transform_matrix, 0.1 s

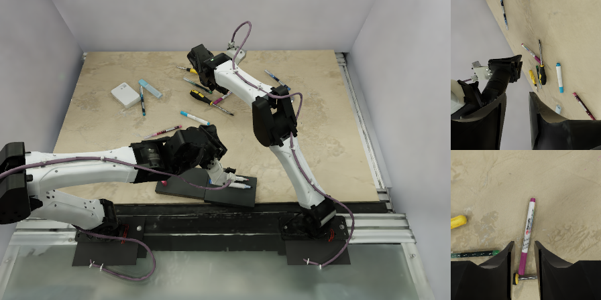R 513 -48 74, 65 -41 -64, -62 -78 -13, 25. L 229 -1 181, 63 -56 -54, -31 46 -83, 30. Camera -186 -36 830, 49 -1 -87, -1 -100 0
right matrix: 0.448 -0.617 0.648 0.513 -0.478 -0.777 -0.410 -0.048 0.756 -0.126 -0.642 0.074; gripper: 0.025
left matrix: -0.715 -0.306 0.629 0.229 -0.689 0.460 -0.559 -0.001 -0.119 -0.834 -0.540 0.181; gripper: 0.030

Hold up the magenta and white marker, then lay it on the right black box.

right matrix: 0.452 -0.617 0.644 0.520 -0.477 -0.777 -0.410 -0.053 0.753 -0.122 -0.646 0.050
left matrix: -0.714 -0.305 0.630 0.229 -0.690 0.459 -0.560 -0.001 -0.118 -0.834 -0.538 0.181; gripper: 0.031
